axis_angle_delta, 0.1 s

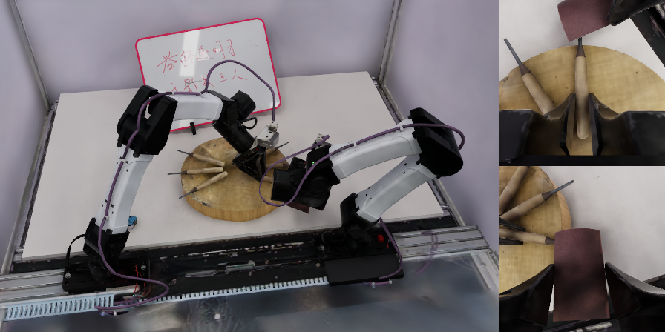R 145 -188 81, 81 -12 -57, -34 -90 -29, 66. L 235 -103 64, -44 -63 -64, -83 56 2, 15. Camera -739 62 1041, 72 -10 -69, -13 -99 0

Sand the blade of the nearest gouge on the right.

right position: 3.1 -0.4 0.4; rotation: -0.24 -0.97 0.03 10.0; gripper: 4.6
left position: -0.7 1.1 -2.7; rotation: 0.97 0.24 0.00 4.9; gripper: 0.0
